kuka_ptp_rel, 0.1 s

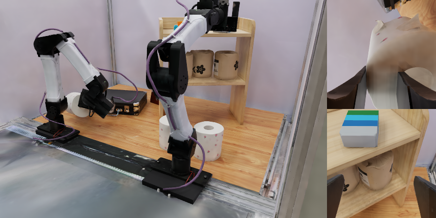R joints 1 63 82 -19 -1 1, 357 -297 470, 100 3 0, 3 -100 -1, 88. L joints -67 91 36 -76 -61 -26, 162 283 124, 69 61 -38, -48 -1 -88, 32. Camera -668 -616 553, 80 45 -38, 49 -87 0

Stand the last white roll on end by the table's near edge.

R: GRIP(88.2)
L: PTP_REL {A1 0.01, A2 -0.32, A3 -0.10, A4 0.25, A5 -0.08, A6 0.42}
L: GRIP(0.0)
